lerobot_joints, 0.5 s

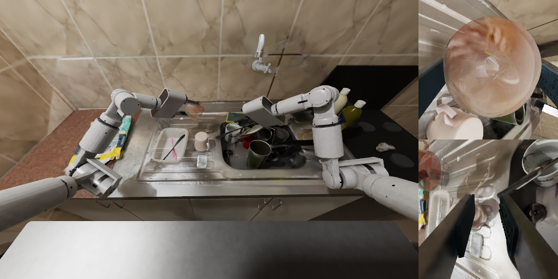R joints -46 79 80 -95 48 95 34, 565 -137 170, 44 59 -68, 7 -78 -62, 23. L joints -133 -92 124 -87 -36 66 -54, 648 91 180, 51 -67 -53, -6 -65 76, 80. Torso joints 237. Base. Head 0 49. Camera 61 1 614, 66 0 -75, 0 -100 0
{"right_j1.pos": -45.6, "right_j2.pos": 79.3, "right_j3.pos": 79.8, "right_j4.pos": -94.6, "right_j5.pos": 48.0, "right_j6.pos": 95.0, "right_j7.pos": 33.5, "right_grip.pos": 25, "left_j1.pos": -133.5, "left_j2.pos": -91.6, "left_j3.pos": 124.4, "left_j4.pos": -86.9, "left_j5.pos": -35.9, "left_j6.pos": 65.5, "left_j7.pos": -54.2, "left_grip.pos": 85, "t1.pos": 237.2, "forward.pos": 0.0, "left.pos": 0.0, "turn_left.pos": 0.0, "pan.pos": 0.0, "tilt.pos": 48.6}

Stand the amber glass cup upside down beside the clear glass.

{"right_j1.pos": -36.1, "right_j2.pos": 80.4, "right_j3.pos": 61.2, "right_j4.pos": -91.7, "right_j5.pos": 28.9, "right_j6.pos": 103.4, "right_j7.pos": 30.6, "right_grip.pos": 24, "left_j1.pos": -148.2, "left_j2.pos": -96.0, "left_j3.pos": 138.7, "left_j4.pos": -67.7, "left_j5.pos": -21.2, "left_j6.pos": 74.7, "left_j7.pos": -53.6, "left_grip.pos": 78, "t1.pos": 237.3, "forward.pos": 0.0, "left.pos": 0.0, "turn_left.pos": 0.0, "pan.pos": 0.0, "tilt.pos": 48.6}
